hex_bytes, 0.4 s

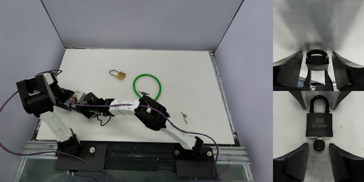R -313 898 429, -77 55 31, 37 -1 93, 43. L -407 911 467, 9 99 -4, 38 0 92, 65. Camera 925, 0 85 53, 100 1 0

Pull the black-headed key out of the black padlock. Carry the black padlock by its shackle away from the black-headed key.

7E97EE80781A7F07F8A0980580F7FF7F88087FC602
